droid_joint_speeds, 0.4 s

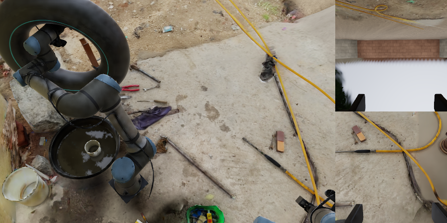R joints -73 -55 -111 -77 82 14, 379 -385 557, 50 -1 -87, 0 -100 1, 88. L joints 7 -117 -70 -9 17 -165, 297 1049 702, 91 41 -10, -41 91 0, 88. Camera -149 -153 1523, 39 40 -83, 72 -70 0

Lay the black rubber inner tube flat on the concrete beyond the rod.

[0.00, 0.00, 0.00, 0.00, 0.00, 0.00, 0.00, -0.03, 0.10, -0.16, 0.04, -0.01, 0.02, 0.00]
